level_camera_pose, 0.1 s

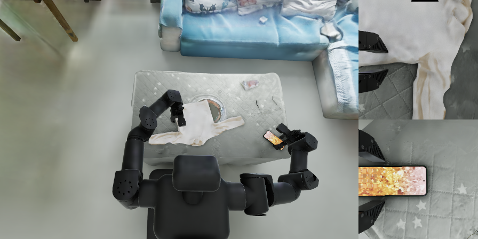R 706 1325 268, -6 100 5, 67 0 74, 80. L -9 1302 424, 1 100 -3, -98 0 -21, 35. Camera 1335, 0 95 31, 100 -1 0
R677831317494600505567500574080 L498826356501600497402500479035

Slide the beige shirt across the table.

R677833317494600505567500575080
